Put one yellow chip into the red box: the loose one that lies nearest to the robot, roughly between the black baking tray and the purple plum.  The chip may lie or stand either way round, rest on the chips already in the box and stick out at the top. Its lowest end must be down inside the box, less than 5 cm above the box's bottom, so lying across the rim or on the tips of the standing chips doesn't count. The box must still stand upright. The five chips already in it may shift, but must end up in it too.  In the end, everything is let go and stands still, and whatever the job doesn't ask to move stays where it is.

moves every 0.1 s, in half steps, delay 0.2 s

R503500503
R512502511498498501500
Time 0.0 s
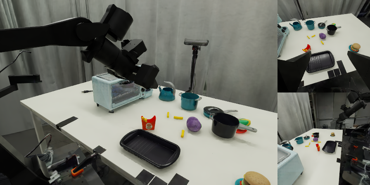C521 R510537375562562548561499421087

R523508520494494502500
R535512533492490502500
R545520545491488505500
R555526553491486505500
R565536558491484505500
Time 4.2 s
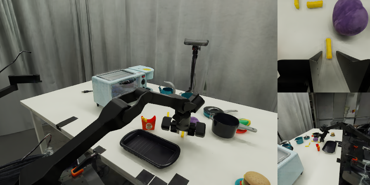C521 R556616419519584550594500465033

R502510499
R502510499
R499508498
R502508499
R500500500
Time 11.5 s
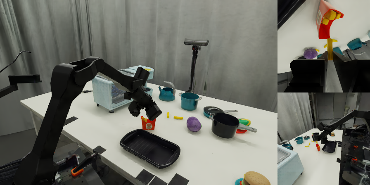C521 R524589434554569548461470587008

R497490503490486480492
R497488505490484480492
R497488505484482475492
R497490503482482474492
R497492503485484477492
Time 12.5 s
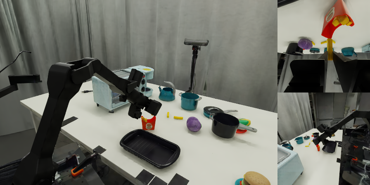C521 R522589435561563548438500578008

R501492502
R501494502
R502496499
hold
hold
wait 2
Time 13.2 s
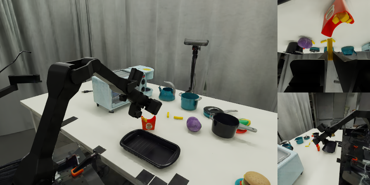C521 R522588435561562549438500578008

hold
R499510502
R495518506
R497518503
R496518501
R500518500
R498520501
R500518500
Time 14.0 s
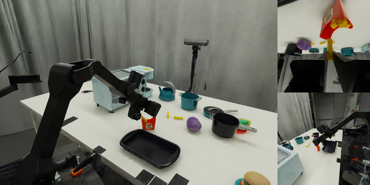C521 R521591436561562549437500578008

R500516500
R498516499
R498514499
R499510498
R500510500
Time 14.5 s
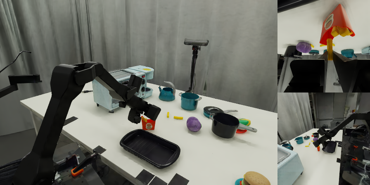C521 R521595436561562549437500578008

R500508500
R500510500
R498510501
R498512501
R500512500
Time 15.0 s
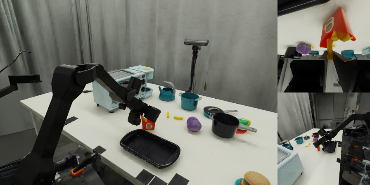C521 R521597436561562549437500578008

R502510499
R499510498
R500508500
R498510501
R498508501
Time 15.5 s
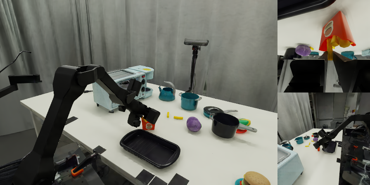C521 R521600436561562549437500578008

R500504500
hold
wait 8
R502500499500500500518
R500500500500500500518
R495484497500498500516
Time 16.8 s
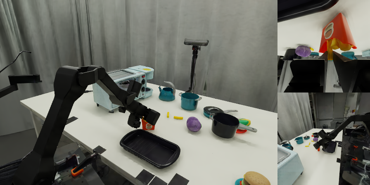C521 R521601436561562549437500578009

R491470492
R480450483
R473434479499498498500
R470438476499496498525
R470446476500496500525
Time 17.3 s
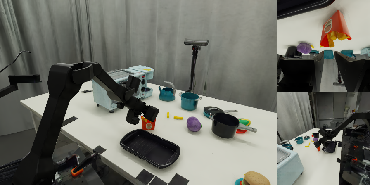C521 R518593434561562550437500578025

R481470485500498500512
R494492495
hold
hold
hold
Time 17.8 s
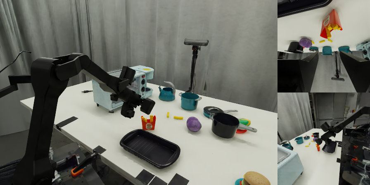C521 R514584430560561551435500576050

hold
hold
hold
hold
hold
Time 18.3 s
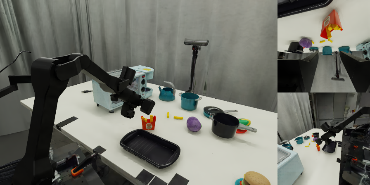C521 R514584430560562551436500576050

hold
hold
hold
hold
hold
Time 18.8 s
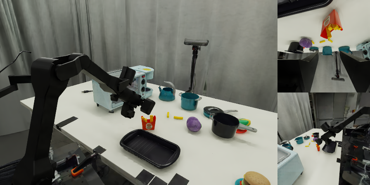C521 R514584430560561551436500576050

hold
hold
hold
hold
hold
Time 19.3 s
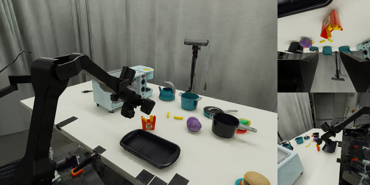C521 R514584430560561551436500576050

done
